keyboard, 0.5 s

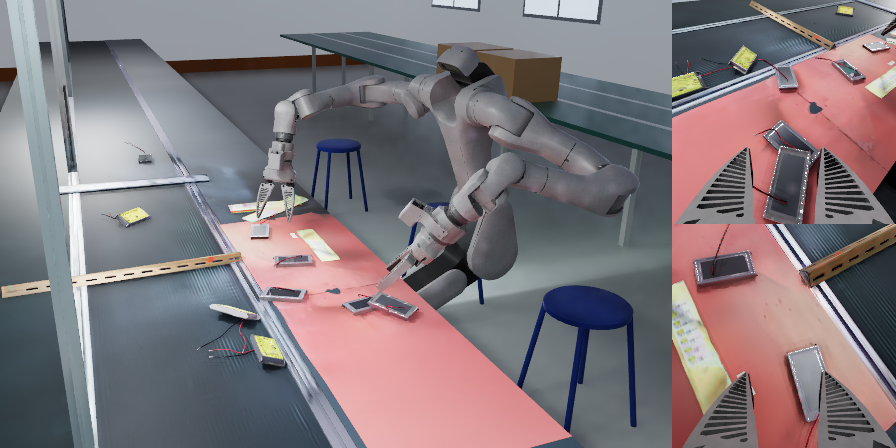R -199 748 2121, -13 94 -31, -98 -8 17, 91. L 125 711 1572, -61 75 27, 31 -8 95, 88. Camera 815, 0 34 94, 100 0 0

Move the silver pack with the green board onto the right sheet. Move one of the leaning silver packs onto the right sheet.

R> a23 f9 w13 i8 q10 l5 x1 L> d7 f12 w4 k2 e9 l5
